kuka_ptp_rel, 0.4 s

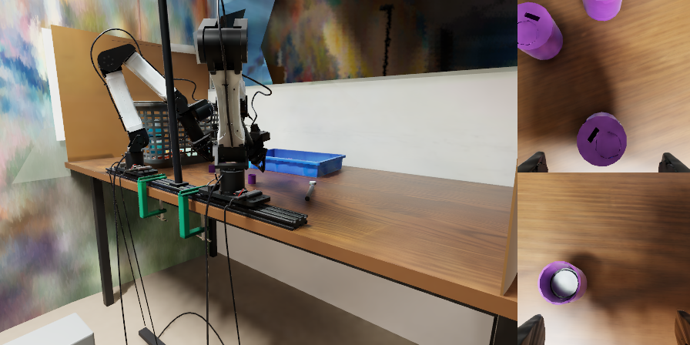R joints 42 56 20 -24 19 34, 201 -143 64, 57 7 -82, 7 -100 -4, 61. L joints -22 73 30 -20 1 -1, 254 148 60, 42 -18 -89, -38 -93 0, 51. Camera -519 -792 242, 74 64 -20, 66 -75 0

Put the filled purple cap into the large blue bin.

R: PTP_REL {A1 4.98, A2 12.89, A3 8.64, A4 -6.77, A5 1.62, A6 15.53}
R: GRIP(62.0)
L: GRIP(51.6)
